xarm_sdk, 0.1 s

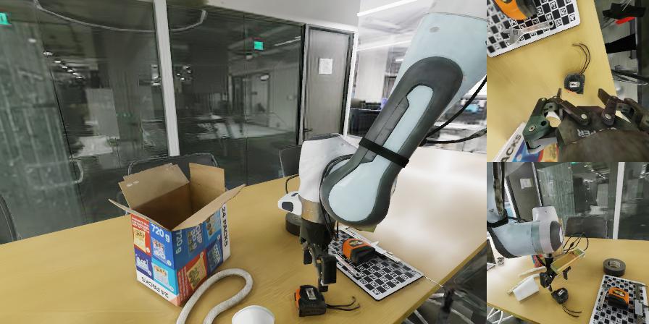R 421 93 94, -2 -2 -100, -95 30 1, 88. Camera 58 430 526, 88 -38 -29, -40 -92 -2
arm.set_servo_cartesian([420.6, 92.9, 93.7, 179.3, -1.3, -107.3])
arm.set_gripper_position(850)

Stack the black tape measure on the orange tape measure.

arm.set_servo_cartesian([425.3, 96.5, 92.8, 179.8, -0.2, -107.2])
